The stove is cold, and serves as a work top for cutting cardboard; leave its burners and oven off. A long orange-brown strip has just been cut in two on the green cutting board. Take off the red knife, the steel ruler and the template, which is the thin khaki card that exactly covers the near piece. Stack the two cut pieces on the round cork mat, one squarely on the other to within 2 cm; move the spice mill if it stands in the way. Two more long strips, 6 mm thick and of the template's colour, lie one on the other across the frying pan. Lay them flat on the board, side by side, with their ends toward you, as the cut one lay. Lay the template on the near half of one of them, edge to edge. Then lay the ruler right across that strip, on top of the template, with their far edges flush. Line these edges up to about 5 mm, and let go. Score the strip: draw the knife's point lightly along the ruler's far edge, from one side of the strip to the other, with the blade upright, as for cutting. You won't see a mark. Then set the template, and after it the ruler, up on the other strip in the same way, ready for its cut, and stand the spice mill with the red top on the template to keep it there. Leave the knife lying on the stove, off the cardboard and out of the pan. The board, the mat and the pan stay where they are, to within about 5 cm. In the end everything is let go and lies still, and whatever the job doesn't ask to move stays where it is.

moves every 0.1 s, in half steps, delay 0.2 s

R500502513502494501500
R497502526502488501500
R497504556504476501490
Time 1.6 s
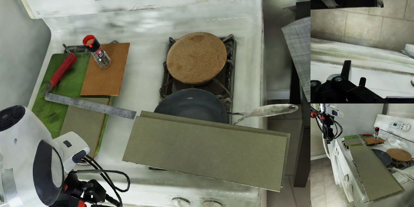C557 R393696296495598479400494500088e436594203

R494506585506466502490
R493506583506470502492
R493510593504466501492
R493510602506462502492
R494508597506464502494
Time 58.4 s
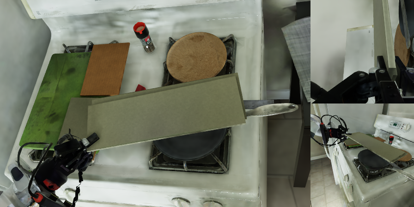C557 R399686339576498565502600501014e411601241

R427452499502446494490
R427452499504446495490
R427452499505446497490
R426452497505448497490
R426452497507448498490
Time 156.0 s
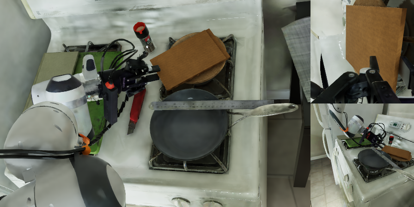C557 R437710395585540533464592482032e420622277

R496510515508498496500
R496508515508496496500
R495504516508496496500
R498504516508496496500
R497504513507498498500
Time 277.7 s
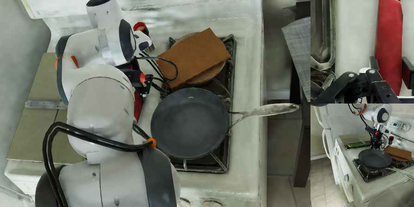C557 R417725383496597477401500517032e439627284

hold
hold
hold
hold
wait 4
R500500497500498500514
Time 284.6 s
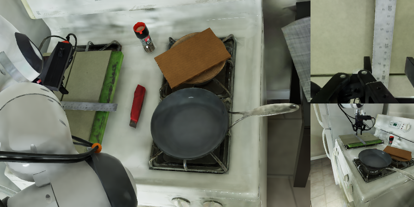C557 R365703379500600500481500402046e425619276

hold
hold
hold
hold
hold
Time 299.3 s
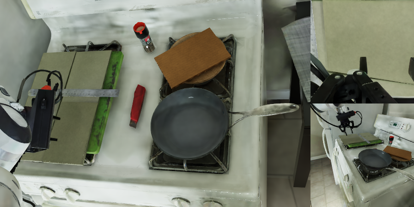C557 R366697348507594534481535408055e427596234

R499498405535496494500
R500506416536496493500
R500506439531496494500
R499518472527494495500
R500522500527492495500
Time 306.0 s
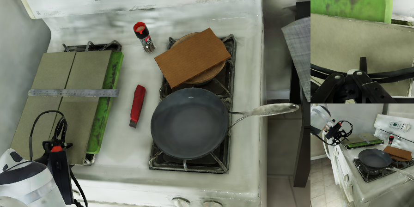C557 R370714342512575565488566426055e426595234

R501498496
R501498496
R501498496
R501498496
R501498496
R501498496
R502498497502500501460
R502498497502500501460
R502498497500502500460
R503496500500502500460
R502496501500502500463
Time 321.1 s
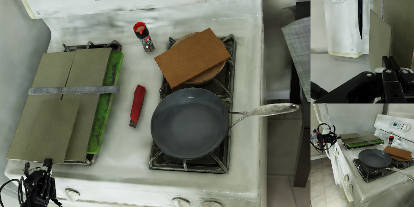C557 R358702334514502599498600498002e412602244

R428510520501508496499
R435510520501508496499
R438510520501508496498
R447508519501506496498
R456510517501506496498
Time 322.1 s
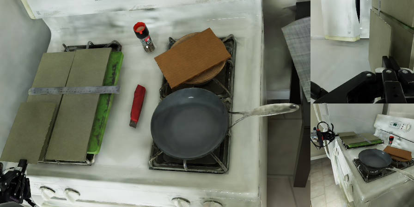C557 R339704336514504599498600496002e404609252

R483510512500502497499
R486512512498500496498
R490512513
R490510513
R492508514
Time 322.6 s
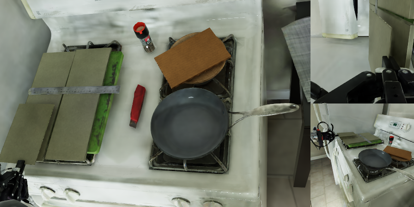C557 R337705336514505599498600495002e403610254

R492508514
R492508514
R492508514
R493506512
R495502509
R498500506
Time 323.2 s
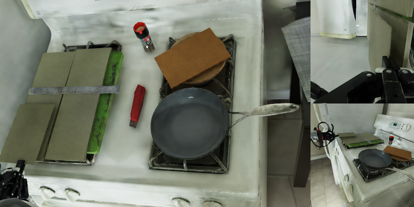C557 R336706338514506599500600494002e403611255

hold
R501496498
R502496497
R502496497
R502496497
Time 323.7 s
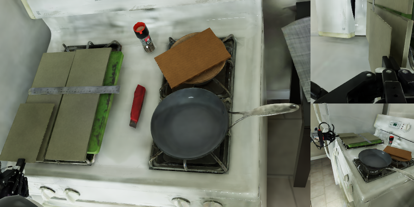C557 R335707338514506599500600494002e403612256

R502496497
R502496497
R502496497
R502496497
R502498497
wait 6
R500500500
R500502500
R498506499
R498512499
R496518499
R496522499
R493522499
R493526499
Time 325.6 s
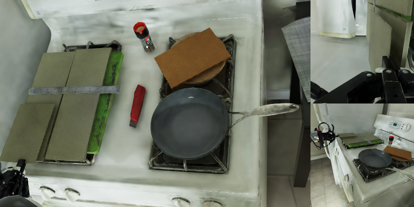C557 R336707338514506599501600494002e402612256

R492528501
R492526501
R492524504
R492520504
R492516507
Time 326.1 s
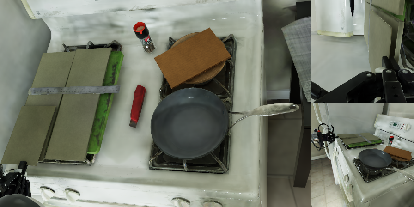C557 R336710337513506599502600494002e402613257

R492512507
R492512507
R492512507
R492512507
R495510506
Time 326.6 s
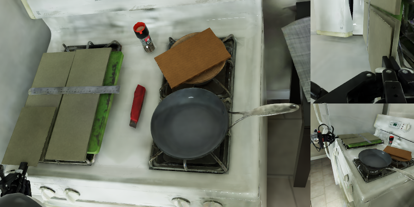C557 R335711337513505599500600494002e401614258

R496506505
R499504502
hold
hold
hold
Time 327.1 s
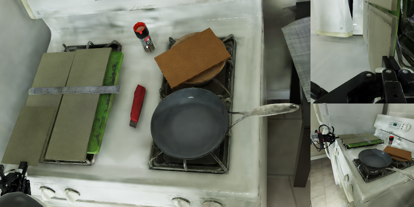C557 R334711338514505599500600495002e400615258

R501502498497500500520
R501502498497500500520
R501502498497500500519
R501502498499500502510
hold
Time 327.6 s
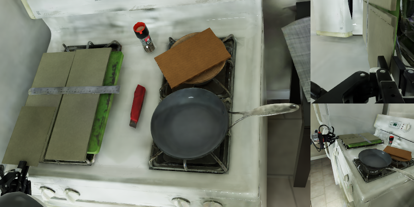C557 R334711338514505599500600495021e400615258

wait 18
R500498497
R499498492
R496498482
R494498472
R492496465497498500500
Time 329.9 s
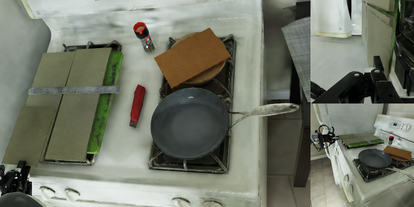C557 R335712337514506599499600494023e400614258

R490492461496496499500
R492484468487490500508
R493476477478484498508
R498464486468476498513
R503452492462472496507
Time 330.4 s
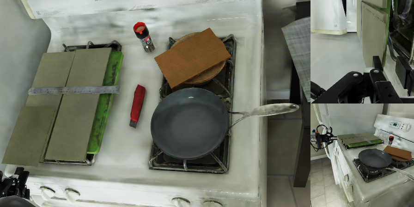C557 R333712332510513599497599487031e403611253

R510446497461472495510
R512446497461472495505
R511454499458476492512
R510466503456482491509
R509476512455488490518
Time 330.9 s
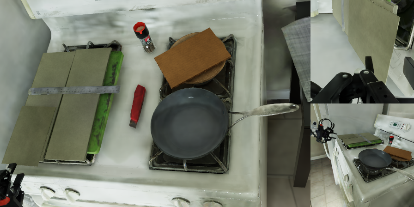C557 R332706332494541591500591459045e416600241

R504484521453492488511
R499490530452494490516
R496494535450492489507
R494500536449494490509
R496504535449496490500
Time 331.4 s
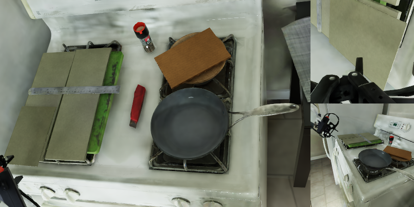C557 R335702333493571571503571430070e422596234

R491514534451502494505
R487524533451508494500
R486536530451514494506
R483542528454516494500
R481540521461514495500
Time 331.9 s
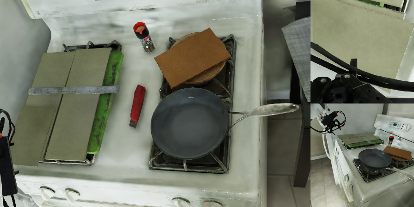C557 R335700338496586550497550414075e422597238

R482540519464512494500
R485538516464512494500
R486534514465512493500
R487530513468508492500
R487528510471506495500
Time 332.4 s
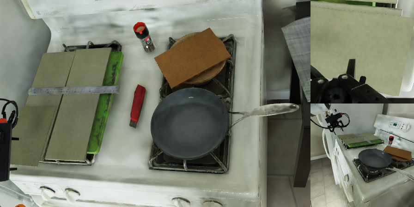C557 R334703342500594533485533407079e420601248

R489526504477502494500
R493524499482498494500
R494522495487496494500
R496520492488494493500
R499520492489494491500
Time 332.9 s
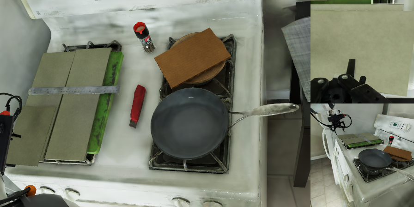C557 R332704344501597526480525405079e419604254

R501518493491494493500
R498518496492494494500
R498514499494496495500
R500508500
hold
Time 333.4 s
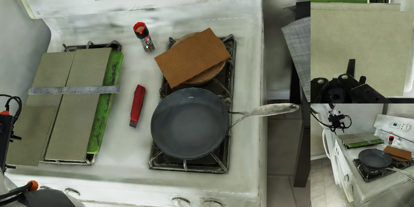C557 R332706343503598521483521404079e419605256

hold
R503496500
R503496500
R503498500
R503498500
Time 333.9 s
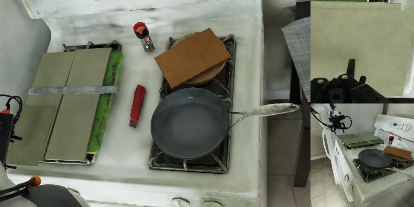C557 R331707343503598520484521404079e419606258

R503498500
R504498501
R504498501
R506500499
R506504499
R506512499
R507520498
R505528497
R504532498
R502532501
R496532505503504505500
R493530505503504505500
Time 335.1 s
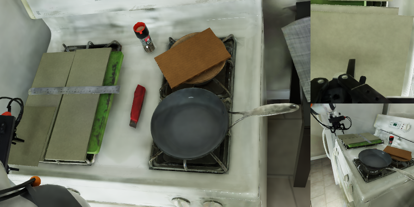C557 R333709342506598520485520403079e418606258

R492526507503504505500
R489520507503502505500
R489516507503502505500
R490514510502504507500
R491514511502504507500
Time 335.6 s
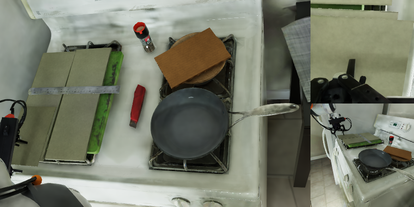C557 R333711341506598520485521403079e418607258

R492514517502504507500
R494514518503502505500
R494510521
R494508523
R495506526
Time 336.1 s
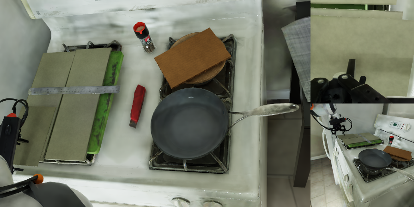C557 R334712343505598521484521404079e418607259

R492506529
R491506531
R491506531
R491506528
R492506527
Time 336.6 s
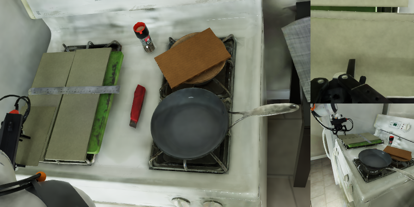C557 R335712346505598522483522404079e418608260

R493506525
R491506524
R491506521
R492506519
R493506515
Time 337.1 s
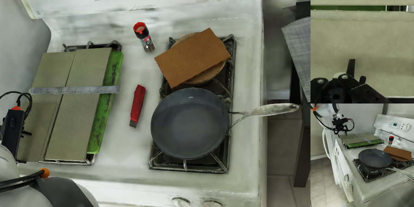C557 R335712349504598522482522404079e418609262

R493504512
R494502508
R493500505
R492492501
R491482495
R485470503496496505500
R481460508497496508500
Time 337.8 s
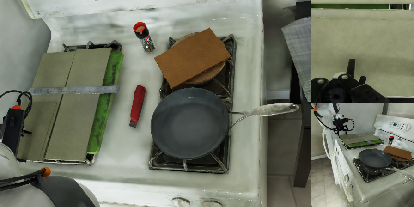C557 R334712350504597522482522404079e418609262

R469464524490496515500
R456472537485496522500
R445486551482496529500
R434500565478494534500
R426508571479494537500
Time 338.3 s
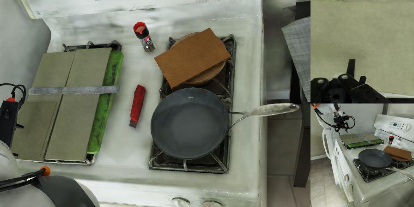C557 R329706354496598521482520404079e418611265

R419512576479494539500
R423514569480494538500
R428516563483494535500
R443520547486496527500
R457522532488496521500
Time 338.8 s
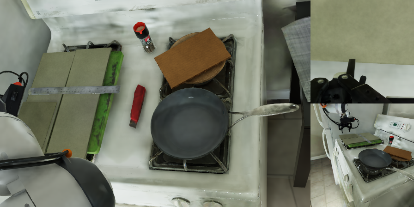C557 R319708366478597511482507402079e417620275

R468524518492496517500
R474522510496498512500
R479518507497498510500
R481516505497498510500
R483512505498498509500
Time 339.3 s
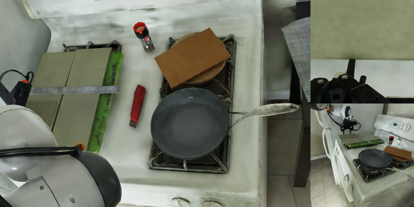C557 R316713369473596507482502402079e416627280

R483514505498498509500
R483512505498498509500
R486510504498498509500
R488508503498498509500
R490508503498498506500
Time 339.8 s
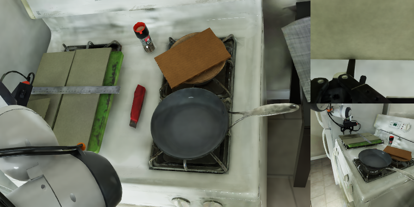C557 R315714369472596507482502402079e416628281

R496506502498498506500
R504502501
R509498502
R513496500
R515496497
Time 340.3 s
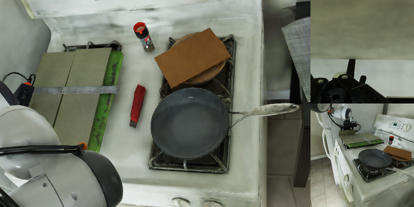C557 R315715370471595507482502402079e417629282

R518496494
R516496492
R517494491
R515494491
R512492491
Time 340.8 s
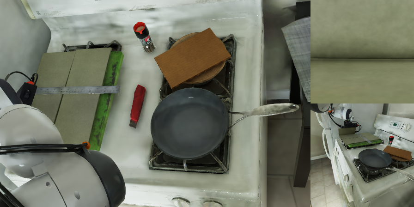C557 R316716370470595506482501402079e418629282

R512492491
R512492491
R512492491
R511492493
R507494495
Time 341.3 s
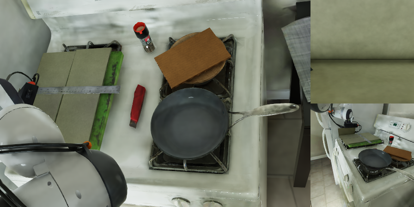C557 R317716370469595506483501402079e418628282

R502496497
hold
hold
hold
hold
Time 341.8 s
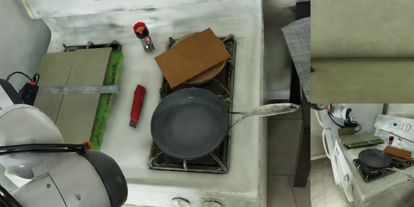C557 R318715369470595506483501402079e419626281

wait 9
R499500502
R499498502
R499498502
R499496502
R499494502
R499494502
R499494502
R499494502
R500492500
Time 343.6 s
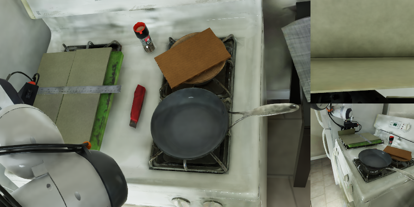C557 R318714369469595506483501402079e419626281

R500492500
R498494499
R500494497
R500494497
R500492497
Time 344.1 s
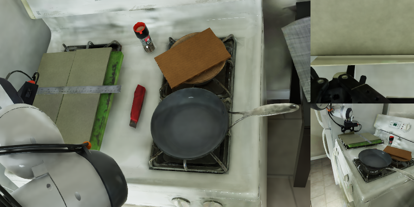C557 R318714370469595507482501402079e419626281

R499492494
R499492494
R499492494
R501490493
R499490492
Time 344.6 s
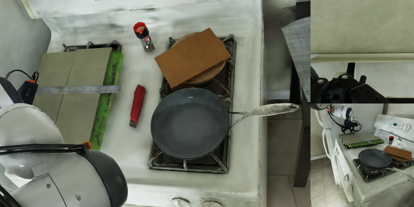C557 R318713370469595507482501402079e419626281

R499492492
R500492490
R500492490
R500494490
R502494491
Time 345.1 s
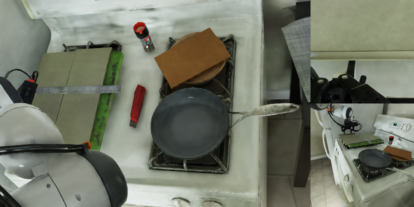C557 R317712370468595507482502402079e419626281

R501494493
R502496494
R502498497
hold
hold
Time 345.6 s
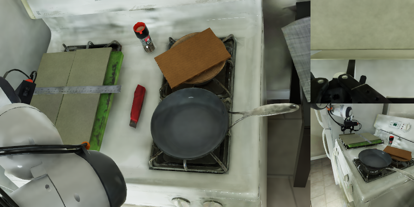C557 R317711369469595506483501402079e419626280

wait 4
R500504500
R500504500
R500506500
R500506500
R500508500
R499508502
R499510502
R497510500
R497512500
R497512500
R497514500
R496514502
R496516502
R498516503
R496518505
R496518505
R493520505
R493522505
R494522508
R495522509
R494522511
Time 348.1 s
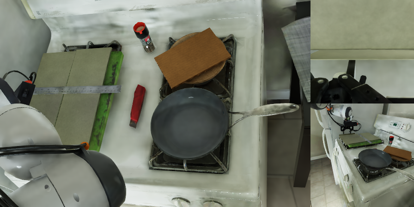C557 R317712368469595506483500401079e419626280

R494522511
R493524512
R494524513
R493524515
R495524516
R495524516
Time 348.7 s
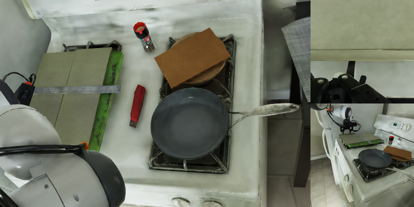C557 R316713367469595505484500401079e418627281

R496522518
R496522518
R498520519
R498520519
R498518519
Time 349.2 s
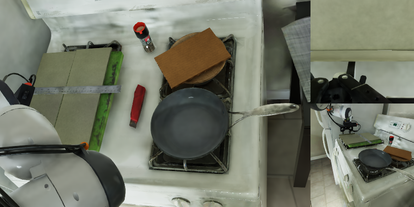C557 R316714367469595505484500401079e418627281

R500514516
R504510511
R505504507
R508502503
R509500502
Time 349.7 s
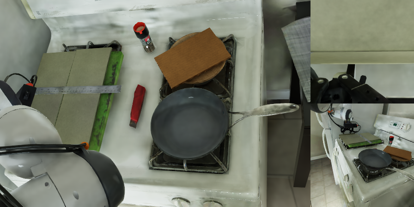C557 R314716369468595506483500401079e417629282

R509500502
R507498501
R507498501
R507498501
R507498501
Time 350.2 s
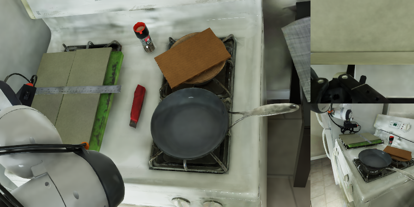C557 R314716369469595506483501401079e417629282

R507498501
R507498501
R507498501
R507498501
R508498499
R508496496500500500492
R508496493500500503492
R507494488500500503486
R506496479498500503492
R505494474498498503485
R504496465498498503492
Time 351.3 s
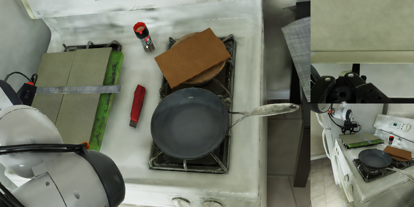C557 R315716371468594508482502402063e417629282

R505494461496498505486
R505494455496498505493
R504492452496498505484
R504492450495498503489
R505492448493498505484
